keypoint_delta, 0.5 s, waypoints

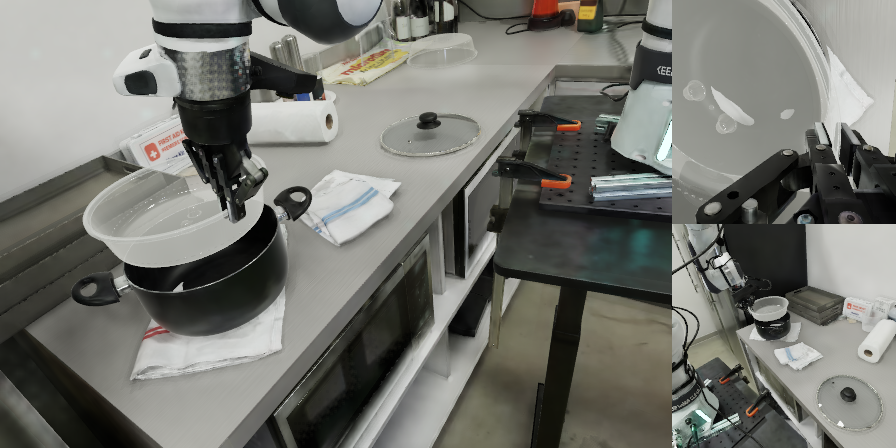R -182 274 484, -19 97 13, 73 23 -64, 9. Camera 476, -10 55 83, 99 17 0

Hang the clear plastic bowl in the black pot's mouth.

R497501502511503500498499511
